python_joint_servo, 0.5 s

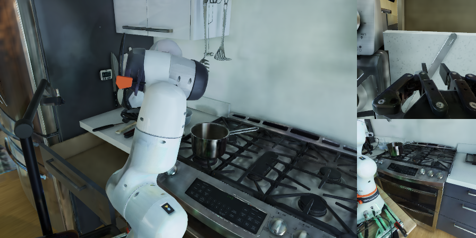R joints 15 15 55 -117 -19 130 58, 551 -231 61, 6 -3 -100, 93 37 5, 29. Camera -466 156 645, 80 -44 -41, -48 -88 0
arm.servo_j([0.254, 0.269, 0.966, -2.048, -0.330, 2.271, 1.005])
arm.gripper.move(0.029)

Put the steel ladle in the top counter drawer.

arm.servo_j([0.357, 0.427, 0.826, -1.792, -0.394, 2.099, 1.231])
arm.gripper.move(0.033)
